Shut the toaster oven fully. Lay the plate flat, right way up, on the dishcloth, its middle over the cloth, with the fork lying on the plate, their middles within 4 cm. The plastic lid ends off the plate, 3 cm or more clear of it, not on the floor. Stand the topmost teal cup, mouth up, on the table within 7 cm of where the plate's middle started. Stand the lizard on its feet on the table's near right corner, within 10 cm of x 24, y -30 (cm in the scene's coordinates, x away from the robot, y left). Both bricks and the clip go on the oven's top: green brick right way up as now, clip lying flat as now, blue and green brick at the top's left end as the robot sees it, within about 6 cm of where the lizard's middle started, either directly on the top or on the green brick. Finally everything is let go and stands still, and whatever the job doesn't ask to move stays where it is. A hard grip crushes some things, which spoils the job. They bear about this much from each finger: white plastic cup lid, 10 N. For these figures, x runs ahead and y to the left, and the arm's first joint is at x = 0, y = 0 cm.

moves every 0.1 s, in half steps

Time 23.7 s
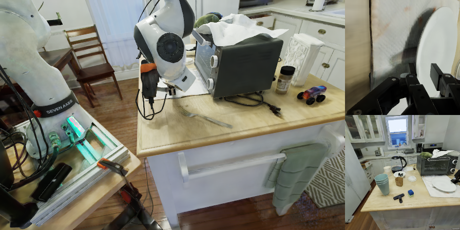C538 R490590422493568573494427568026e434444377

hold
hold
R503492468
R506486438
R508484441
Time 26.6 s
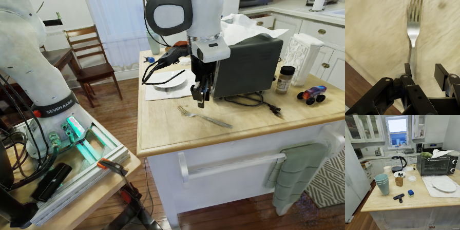C538 R520583369502600503551497586038e430441376

R512516481493508505500
R509514487496506504500
R505514490498504504500
R503512492498504504500
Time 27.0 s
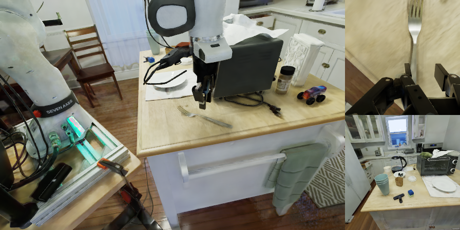C538 R521583368502600501553498585038e431442376

R503510492
R503510492
R503510494
R502508496
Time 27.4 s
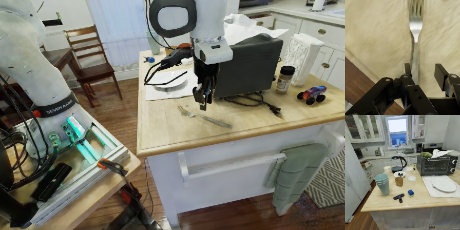C538 R521584367501600500554499584038e432442377

R500504498
hold
hold
R496496502
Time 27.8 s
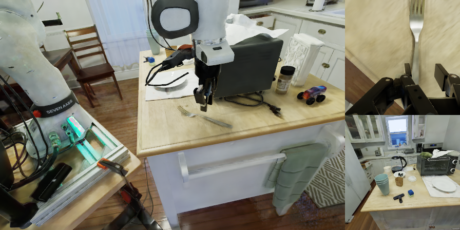C538 R521585367500600500554500584038e433443377

R496496502
R496498502
R498498502
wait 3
R496516500500500500495
R496532498500500500495
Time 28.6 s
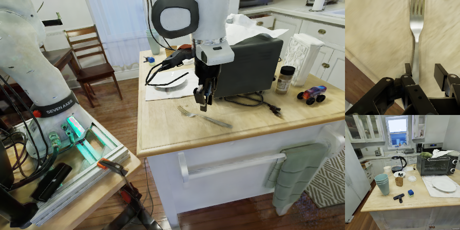C538 R521585367500600500554500584035e434443377

R494546495
R496544496
R502544498
R506540501
